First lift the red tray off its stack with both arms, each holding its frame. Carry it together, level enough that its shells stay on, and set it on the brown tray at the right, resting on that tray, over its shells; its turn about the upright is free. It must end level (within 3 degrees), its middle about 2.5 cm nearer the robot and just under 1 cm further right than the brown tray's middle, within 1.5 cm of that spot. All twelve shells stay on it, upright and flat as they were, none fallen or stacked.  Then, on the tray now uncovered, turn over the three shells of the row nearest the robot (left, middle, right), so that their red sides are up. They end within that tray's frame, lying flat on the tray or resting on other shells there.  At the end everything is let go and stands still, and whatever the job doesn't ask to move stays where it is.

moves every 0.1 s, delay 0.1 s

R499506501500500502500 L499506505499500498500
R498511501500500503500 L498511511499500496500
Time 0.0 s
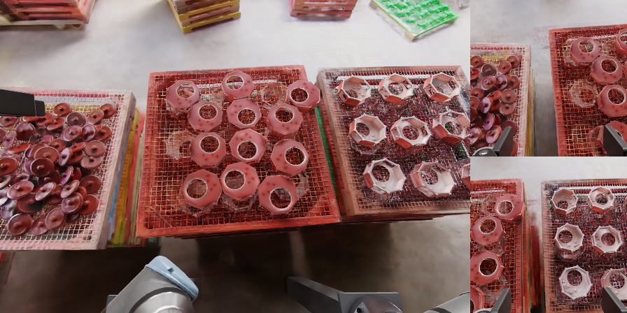C567 R604572300500588548600500501088 L422570297498587550600502501088

R497525503501500508500 L495526525497501492500
R495538505502500512500 L492539537496501488500
R493553507503500517495 L489555553495502483495
R491565509503500520495 L487568564493502479495
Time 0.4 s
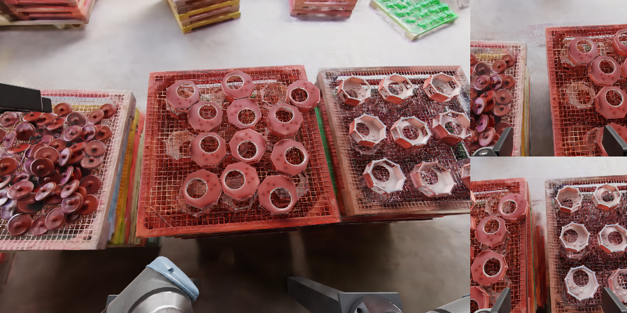C567 R603577301495588548600505501088 L421575302503588548600496501088

R490574510503501523492 L485577573492503477492
R490579510503501524490 L485582577492503475490
R490581510504501525494 L484585579492503474493
R490582510504500526494 L484585581492503474494
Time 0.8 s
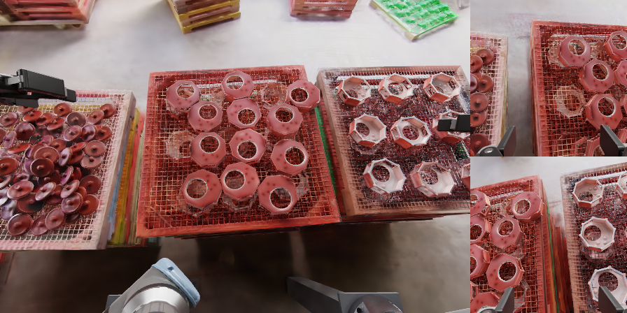C567 R601594304480584550597523501082 L417592319521588543597478499082

R490582509504500526494 L484585581492502474494
R490582509504500526500 L484585582491502474500
R490582509504500526494 L483585582491502474494
R490582508504501526495 L483586582491503474494
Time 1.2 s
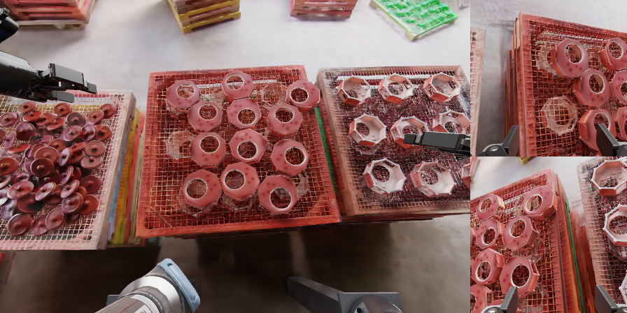C567 R598614307462576553590543502076 L413612338540584536590457500076

R490582508504501526495 L483586582491503474494
R489582507503501526495 L483586581491503473494
R487580506503500525495 L487585577492503475494
R485579505503500523495 L491584572493502476495
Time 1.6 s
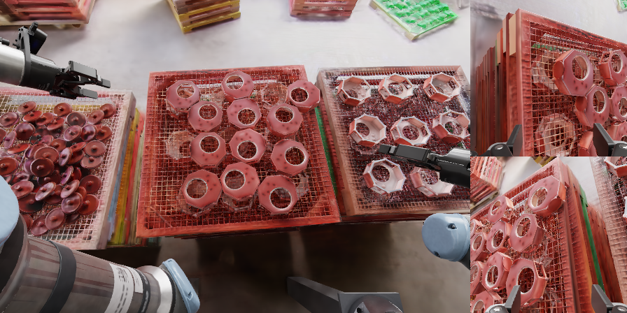C567 R595634310447565555579562503071 L409632358559576529579438502071

R479576502503500519500 L502581560494502481500
R473573500502500515500 L512577548495501485500
R469566498501500510500 L522569533497501490500
R465559496501500506500 L528561521498501494500
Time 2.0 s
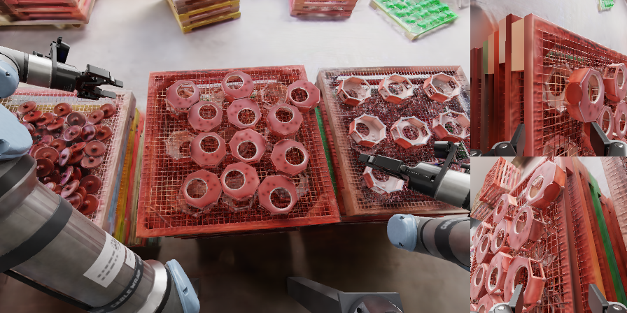C567 R591652311437554557567574504067 L408651373571566524567426504067

R469546496500500503500 L527548513499500497500
R475536497 L524537507
R483523497 L517525503
R490514498 L511515501
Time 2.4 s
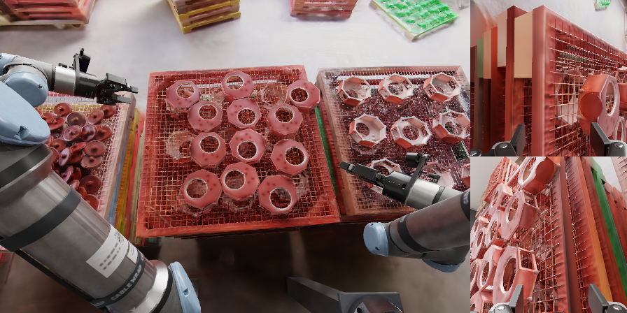C567 R584664311435551557564576505067 L414664377574564523565424505067

R494507499 L507508501
R497504500 L504504500
R499502500 L502502500
hold
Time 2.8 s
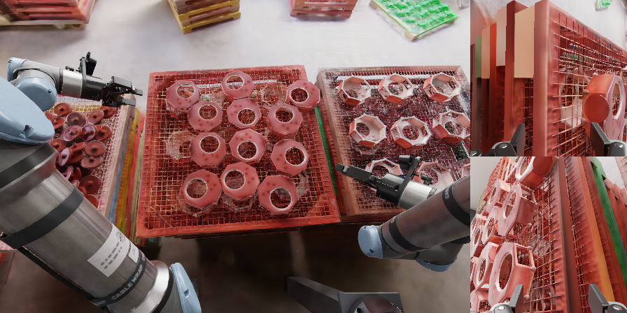C567 R582667310435551557564576505067 L416667377574564523564424505067

hold
hold
hold
hold
R499501501 L501501501
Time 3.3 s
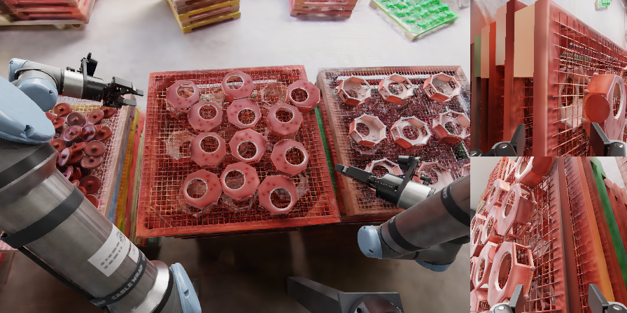C567 R581667310435551557564576504067 L416667377574564523564424505067

R498504501 L502503502
R494509501 L506509503
R490514502 L511514504
R485520501 L517520504
R480523501 L522524503
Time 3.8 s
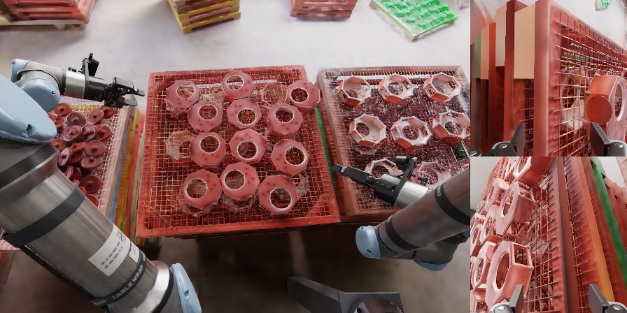C567 R580669311435551557564576504067 L417668378574564523564424505067

R478523500 L523524503
R478522500 L523523502
R481518499 L520519502
R485514499 L516515501
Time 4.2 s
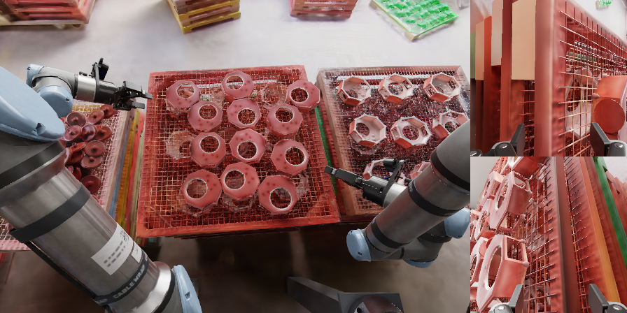C567 R576674311435551557564576504067 L422674378574564523564424505067

R489509499 L512510501
R493506499 L507506500
R496503500 L505504500
R498502500 L503502500
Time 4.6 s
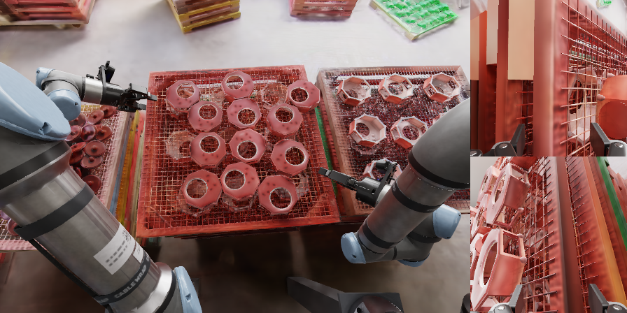C567 R573677311435551557564576504067 L425676379574564523564424505067

L502502500
hold
hold
hold
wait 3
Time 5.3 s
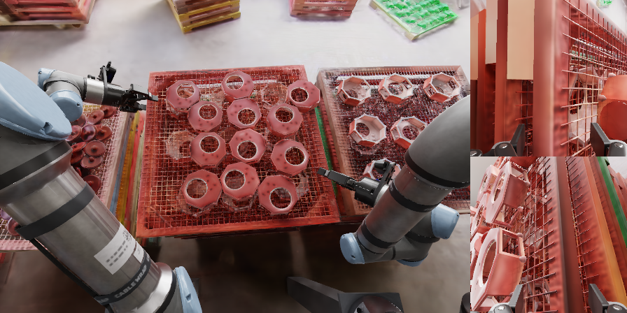C567 R572677311435551557564576504067 L426677379574564523564424505067

R500499500500500500489 L500499500500500500487
R500499500500500500489 L500499500500500500487
R500499500500500500460 L500499500500500500460
R500499500500500500460 L500499500500500500460
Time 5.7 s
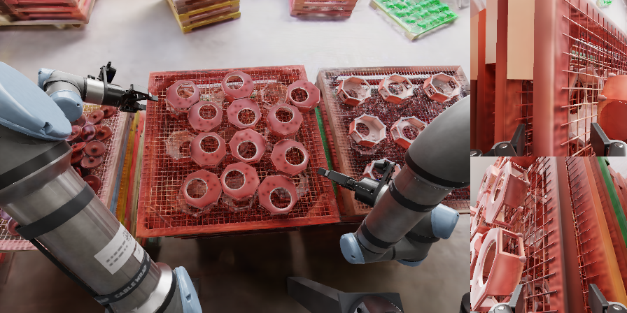C567 R572677311435551557564576504062 L426677379574564523564424505062

R500496500500500500460 L500496500500500500460
R500493500501500500460 L500493500500500500460
R499484500501500501460 L501485500500500499460
R502478498501499501460 L501477500500500499460
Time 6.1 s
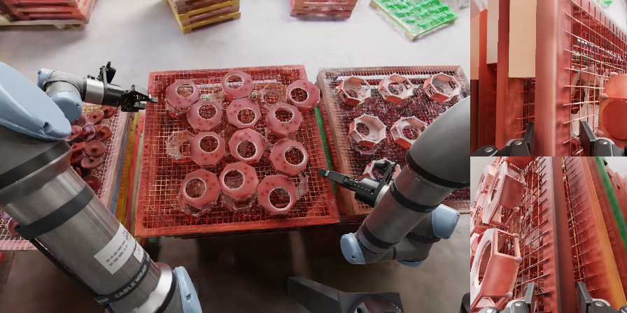C567 R573677310436552557565576504045 L426677379574564523564424505048

R502467498501499501460 L502465501501500500460
R503458498 L503457501
R509453499 L509451502
R515450500 L516448502
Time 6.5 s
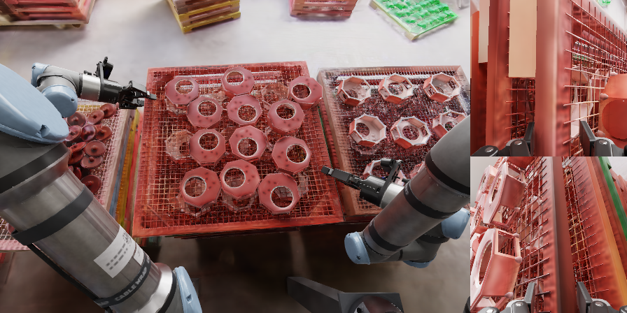C567 R573671310435551556564577504045 L426671378574563523564423505048

R529454501 L530451504
R540458501501501500490 L542456505
R557467501 L558465505500501500490
R570474502 L571473507
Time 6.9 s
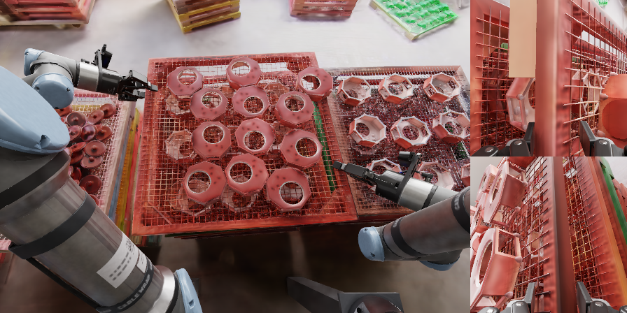C567 R579660310435551556564577504044 L432660379574564523564424505048

R582483503 L583481507
R590489503 L592487508
R596492503 L597491508
R599494503 L601493508501501500490
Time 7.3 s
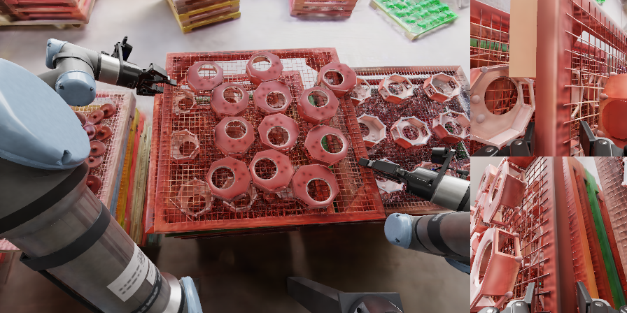C567 R597656311436551557564577503044 L451655380574564522564424505047

R600495503501501500490 L602495508
R601495503 L603495508
R601496503 L603496508
R601496503 L603498508
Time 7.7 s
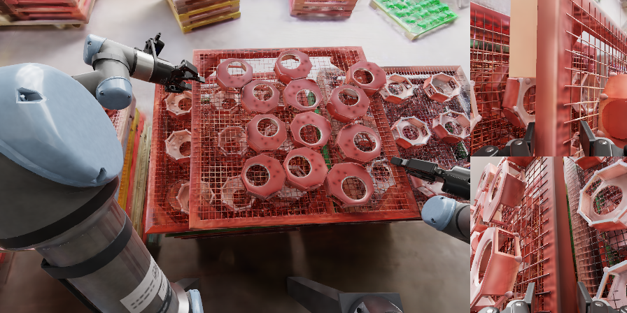C567 R621656312436551557564577503045 L475654382574564522565424505047

R601496503501501500490 L603498508501501500490
R601496503 L604498508
R601497502 L604498509
R601498502501501501490 L604498509501502500490
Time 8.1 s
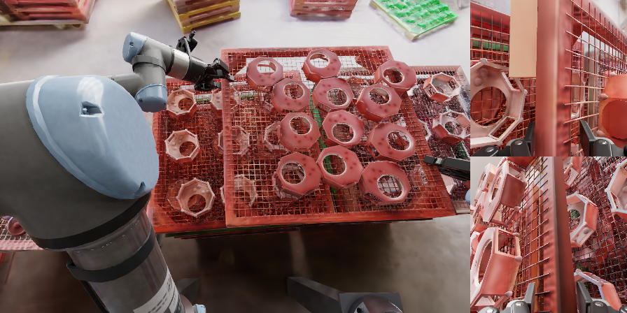C567 R645655313436552557565576503045 L500654384574564521564424504047

R601498503 L604498509
R601498503501502501490 L604498508
R601498503 L604498508
R601498503 L604498508
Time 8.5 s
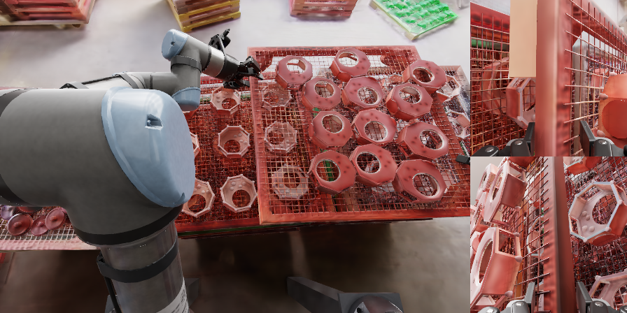C567 R669655314437551558564577502044 L524655386574564520565424504047

R601499503 L604498508
R601499503 L604498508501501499490
R601500503 L604498508
R601500502501501499490 L604497508
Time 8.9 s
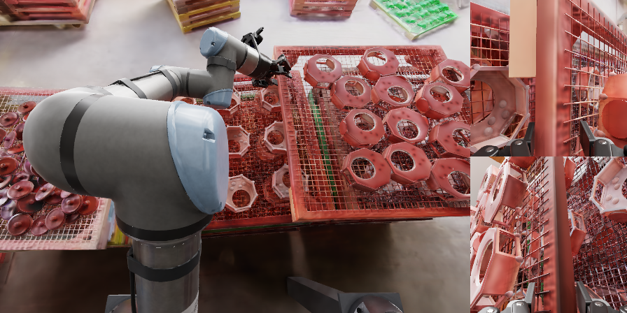C567 R693655315437551559564577502044 L549655388574564520565424503047

R601500502 L604497508
R600501502 L603497508501501500490
R596506502 L599500508
R591510502 L594502507
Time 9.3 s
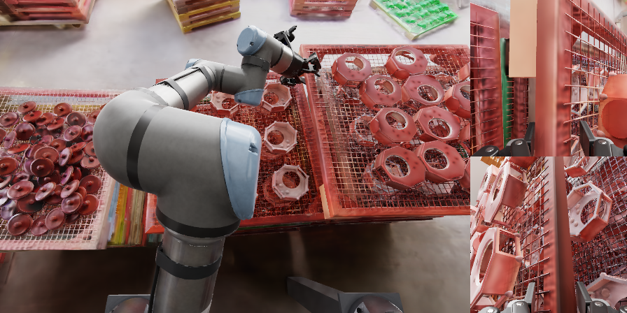C567 R717655316438551559564577502044 L573655390575564520564424503047

R579519502500501500490 L582509506
R569526501 L571514505500501500490
R553534501 L555521504
R540539500 L542526503
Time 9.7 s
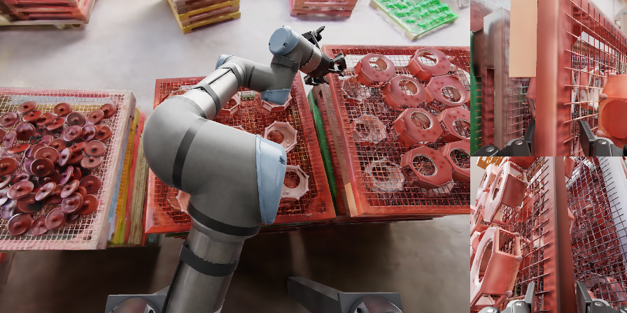C567 R737659316438551560564577501044 L593657392574564519565424502047

R527539500 L528527502
R517537500 L518528501
R510530500 L511523501
R505524500 L506517501
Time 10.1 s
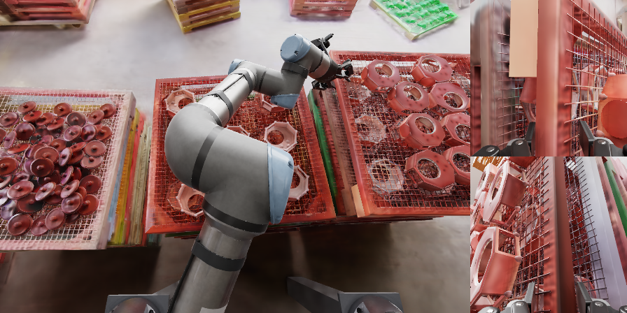C567 R744668316438551560564577501044 L601664392574564518565424502046

R503516500 L504510500
R502510500 L503505500
R502505500 L503501500
R501503501 L503499500
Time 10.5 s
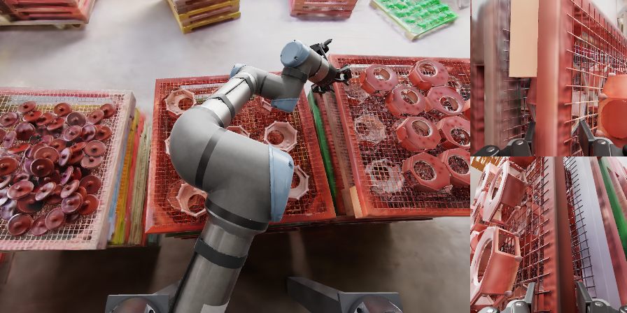C567 R745672316438551560564577501044 L602668392574564518565424503046

L502497500
L502497500
L502496500
L502497500
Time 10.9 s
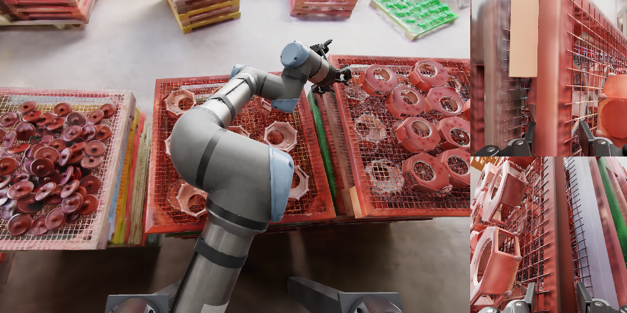C567 R745673316438551560564577501044 L602669392574564519565424502046

L501497500
L501498500
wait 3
R500500500 L501501499
R500502500 L502503499
R500506501 L502507499
R500509501 L503510499
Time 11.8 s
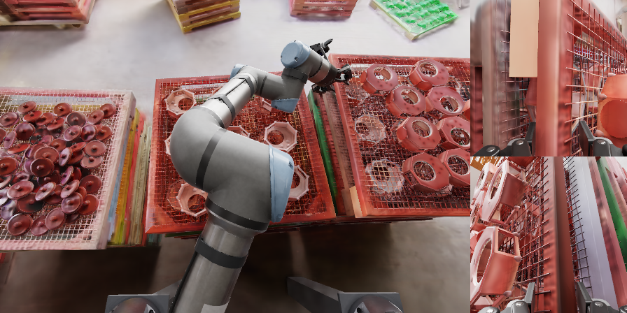C567 R746673316438551560564577501044 L602668393575564519565424502046

R500512501 L502513499
R500513501 L502514499
R500511501 L502513499
R500509501 L502511499
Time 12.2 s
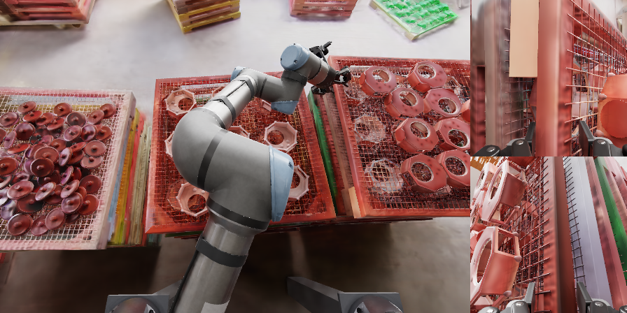C567 R746676316438551560564576501044 L602671393575564519565424502046

R499506501 L502507499
R499503500 L502505499
R499502500 L501503499
L501502498
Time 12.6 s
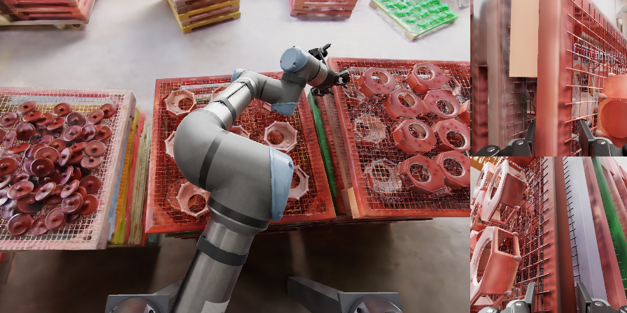C567 R746678317438551560565576501044 L603673393575564519565424502046

L501502498
L501501498
L501501498
L501501498
L501501498
L501501498
L501502498
L501501498
L501502498
R499499500500500501514 L501501498500500500514
R499499500500500501506 L501501498500501500506
R499499500500500501514 L501501498500501500514
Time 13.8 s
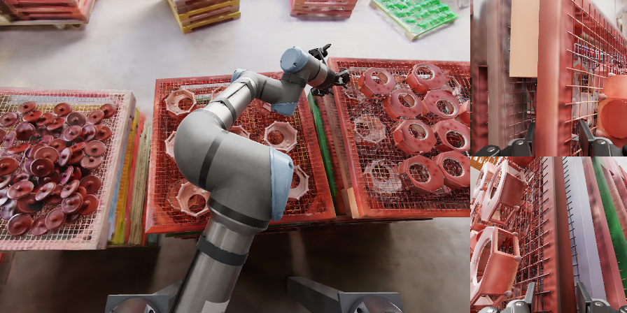C567 R746678317438551560564576501044 L603673393575564519565424502046

R498499501500500501514 L501501498500501500514
R501497500500500500511 L498499498500500500513
R500500500500500500507 L500500500500500500505
hold
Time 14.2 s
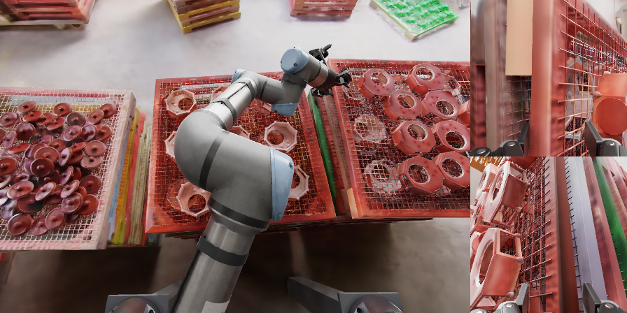C567 R746677317438550560564577502057 L603673392575563519564423501058

hold
hold
hold
hold
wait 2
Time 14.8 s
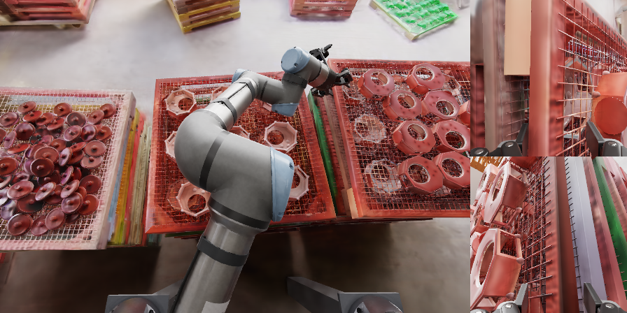C567 R746677317438550560564577502058 L603673392575563519564424501059

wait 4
R502498500 L497498500
R504496500 L496497500
R509492500 L490492500
R515488500 L486487500
R519480500 L479480498
R522474499 L473474496
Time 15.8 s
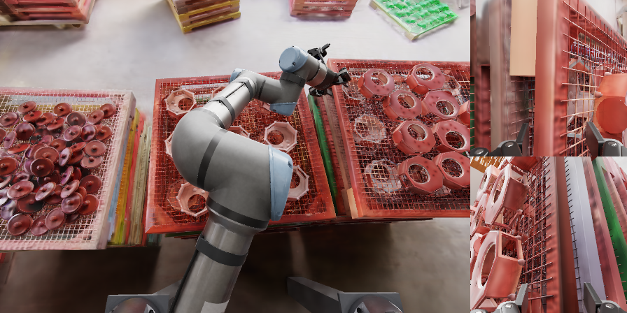C567 R747676317438550560564577502058 L602672392575564519565424501059

R519460499 L467465491
R515449498 L463458487
R506435497 L460453477500501501500
R498423496 L458449469500501502500
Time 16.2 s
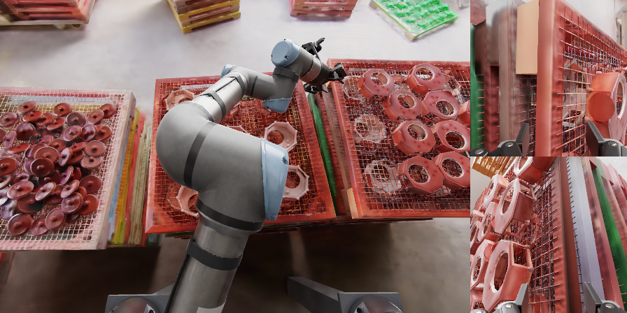C567 R752668317438550560564577502058 L594665391575564519565424501059

R482419495499500500500 L458456455500502507500
R468420495 L458463444499503511500
R446433495497500502500 L458477431498505516493
R428445497495500503500 L459488421498506520493
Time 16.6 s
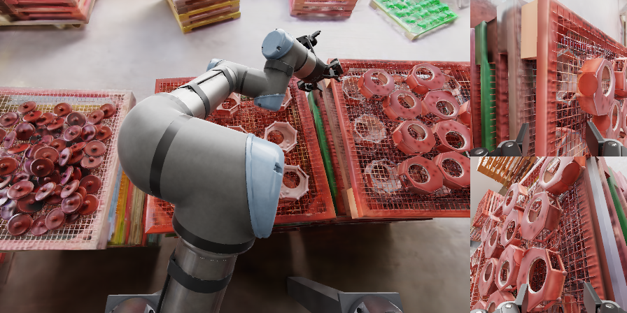C567 R749650316438551560564577501058 L584654381572567518568427501059

R412456497494500504500 L460496414497507523489
R402465497493500504500 L462501408497508525489
R395470496493500505500 L462504406497508526489
R391473496493500505500 L462505405497508526492
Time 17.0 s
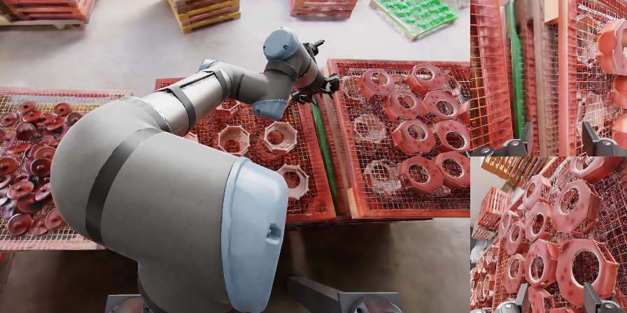C567 R733640315437551558562579498058 L575652365561578513579438499052

R389474496493500505500 L461505405497508526490
R388474496493500505500 L461505405497508526492
R388474496492500505500 L461505406497508526491
R388475496492500505500 L461505406497508527492
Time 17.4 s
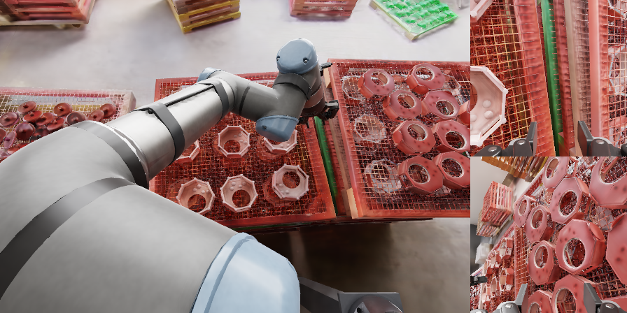C567 R704633314434552554558581492058 L564654340541591507591459495042

R389475496492500505500 L461505406497508527491
R389475497492500505500 L461505406497508527492
R389475497493500505500 L464505412498508525491
R389475497493500505500 L466504419498507523492
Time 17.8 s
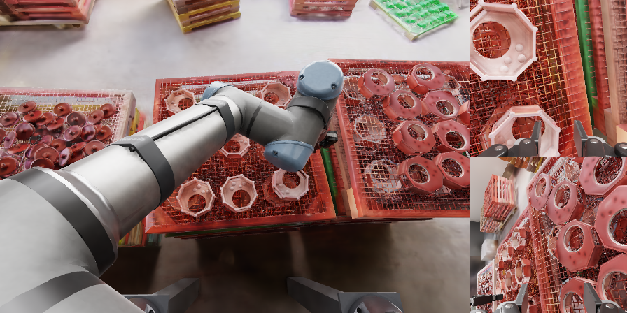C567 R677627314432553550554583486058 L555655317520598503597480489034

R389475496493500505500 L473503435498506518495
R389475496493499505500 L479502449499504514500
R389475496492499505500 L486501466499503509500
R389475496492499505500 L492500479499502506500
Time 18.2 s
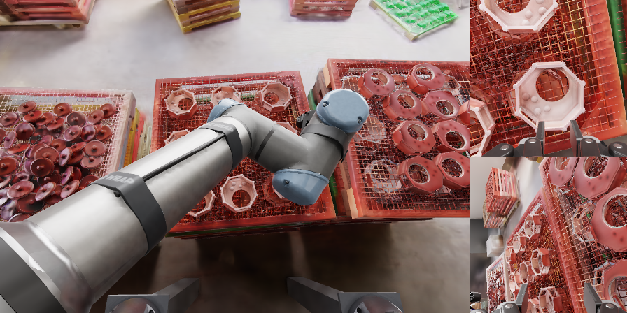C567 R650621313429553547551584481058 L548656301504600500599496485028

R396477496493500505500 L496500488500501503500
R404479496494500504500 L499500494
R422483496495500503500 L500500497
R439486497496500503500
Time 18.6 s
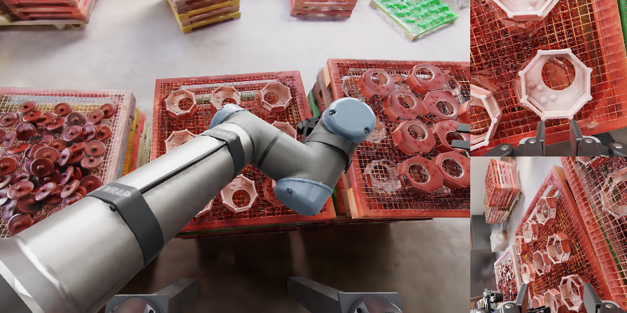C567 R625616313427553543548585476058 L546656297500600500599500484028

R460490498498500502500
R476493499
R487496499
R493497500
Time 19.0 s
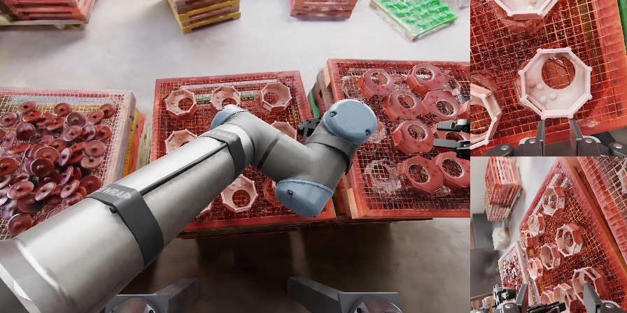C567 R614614312426553542546585474058 L546656297500600500599500483028

R497498500
R498498500
hold
hold
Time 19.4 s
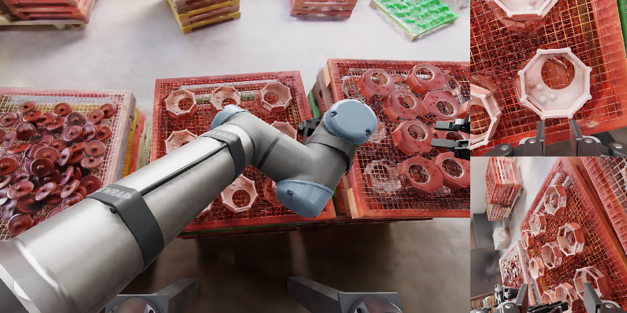C567 R612613312426553542546585474058 L547656297500600500599500483028

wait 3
L504505501
L507510503
L517523506501499499500
L526534509501498498500
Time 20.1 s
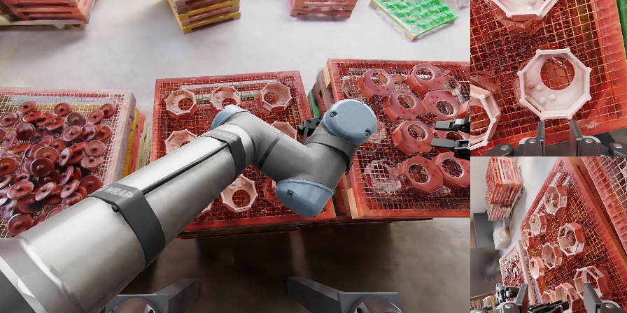C567 R612613312426553542546585474058 L547657297500600500599500483028

L534547512502497497500
L540556514502497497500
L538560513502497497500
L534561512502497498500
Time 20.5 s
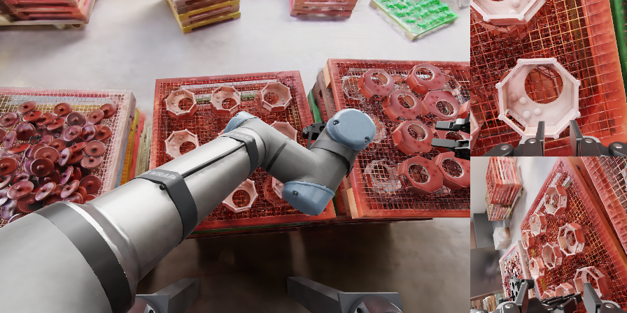C567 R613613312426553542546585474058 L554667300502600502599498486028

L525555508502498498500
L517549506
L510538503
L506530502
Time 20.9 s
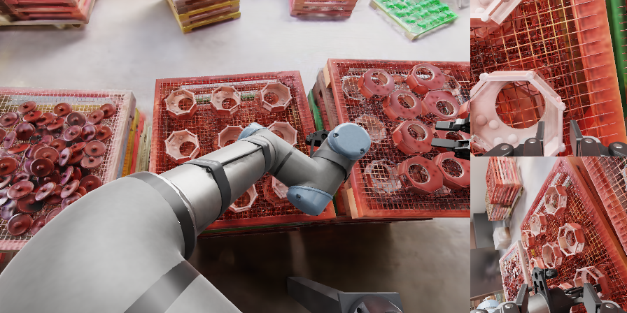C567 R613613312426553542546585474058 L561680302504600503599496487028

L503520500
L502513499
L501508499
L500505499
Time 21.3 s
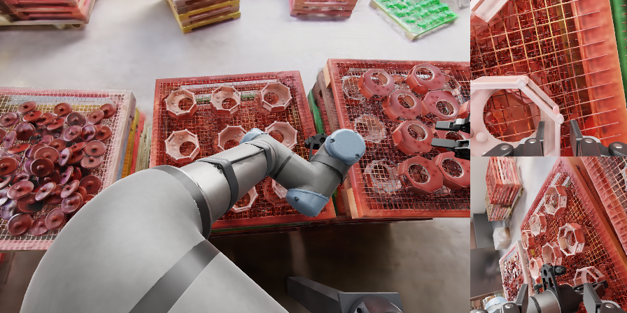C567 R613613312426553542546585474058 L562685303505600504599496488028

L500503499
L500502499
L500502499
hold
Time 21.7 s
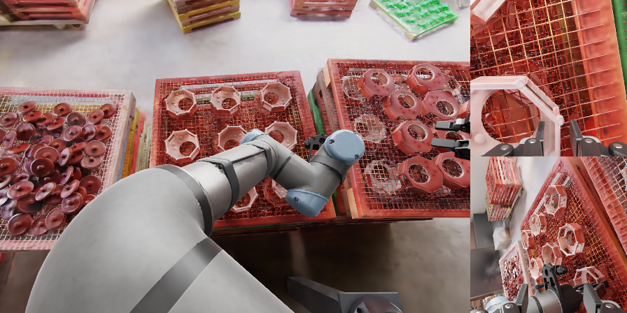C567 R613613312426553542546585474058 L562686303505600504599496488028

hold
hold
hold
hold
L500499500500500500484
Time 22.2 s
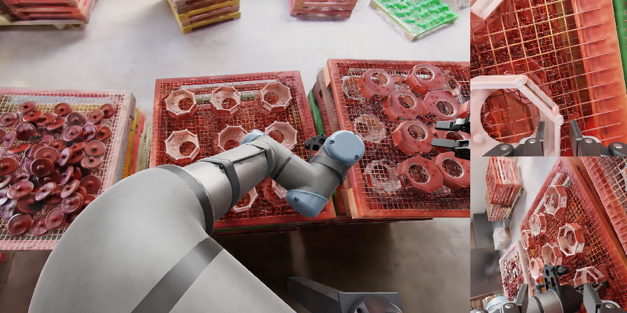C567 R613613312426553542546585474058 L562686303504600504599496487028

L500499500500500500484
L500499500500500500472
L500498500500500500472
L500494500500500500483
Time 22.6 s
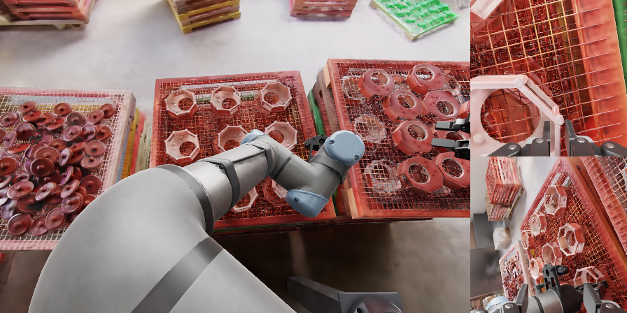C567 R613613312426553542546585474058 L562686303504600504599496487015

R499500500 L500489500500500500488
R491502500500500501500 L500477501500500500495
R483504500501500502500 L500466501500500499495
R465507501502500504500 L494453504498501494495
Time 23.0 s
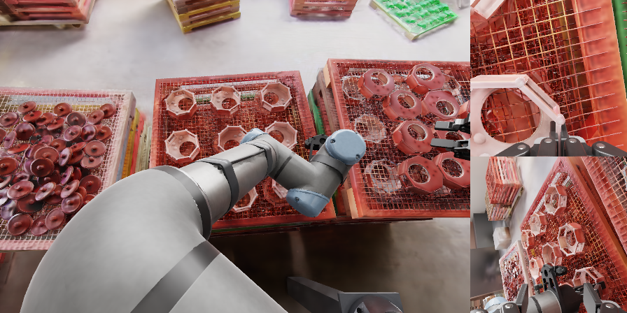C567 R612613312426553542546585474058 L562684302504600503599496487005

R450510501503500506500 L487443506496502488495
R434513501504500508500 L474437510492504477495
R422515500505500509500 L462434512489506468495
R415517500506500510500 L451432516486507458495
